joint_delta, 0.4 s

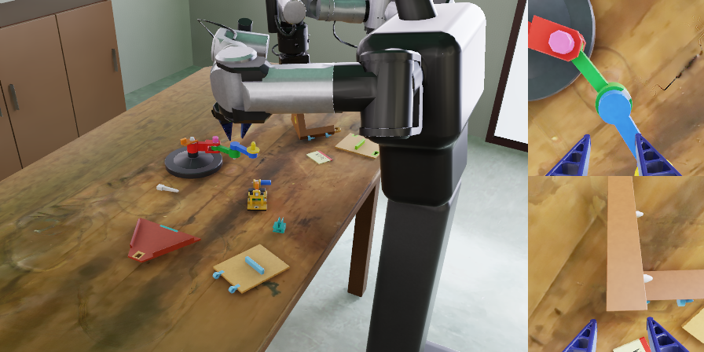R joints -68 -63 47 -84 -81 100 -3, 404 -296 120, -4 -9 -100, -78 -62 9, 36. L joints -87 38 -67 -85 78 76 63, 451 -2 120, 22 -21 -95, -65 -76 2, 33. Camera -241 1130 788, 40 -76 -51, -88 -47 0

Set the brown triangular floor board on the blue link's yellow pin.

R489491519500492492502501 L500500500500500500500499
